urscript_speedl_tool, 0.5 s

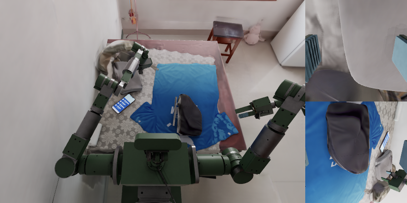R 505 838 391, -79 61 -4, -61 -79 -4, 82. L -96 986 803, -27 92 29, -90 -14 -41, 64. Camera 1073, 2 88 48, 100 -2 0

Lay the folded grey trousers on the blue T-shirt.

speedl(in_tool([0.000, 0.000, 0.000, 0.00, 0.00, 0.00]), a=5) # right
rq_move(11) # right
speedl(in_tool([-0.004, 0.001, 0.025, 0.00, -0.03, 0.00]), a=5) # left
rq_move(245) # left
